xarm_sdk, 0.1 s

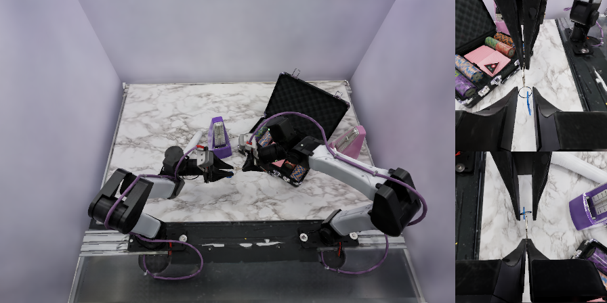R 207 -7 163, -2 84 -54, 100 2 0, 1. L 204 43 151, 1 -100 -1, -100 -1 -3, 20. Camera -171 60 941, 50 -1 -87, -2 -100 0
right.set_servo_cartesian([207.1, -7.0, 162.7, -179.6, -57.6, 90.7])
right.set_gripper_position(14)
left.set_servo_cartesian([204.2, 42.7, 151.0, -102.0, -88.4, -167.3])
left.set_gripper_position(197)

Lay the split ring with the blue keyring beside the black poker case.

right.set_servo_cartesian([207.3, -6.9, 162.7, -179.6, -57.6, 90.7])
right.set_gripper_position(0)
left.set_servo_cartesian([209.1, 42.4, 152.3, -269.8, -71.4, 0.5])
left.set_gripper_position(82)
